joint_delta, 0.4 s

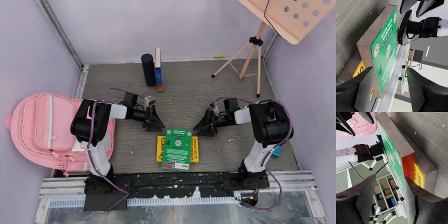R joints 6 101 36 -1 -66 36, 230 -112 69, 5 93 -36, -21 -35 -92, 42. L joints -16 109 50 -5 69 -27, 250 60 78, -12 -94 -32, -5 -31 95, 45. Camera -188 6 964, 51 2 -86, -2 -100 -4

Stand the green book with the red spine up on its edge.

R538527484593526553501 L473538491570485459499
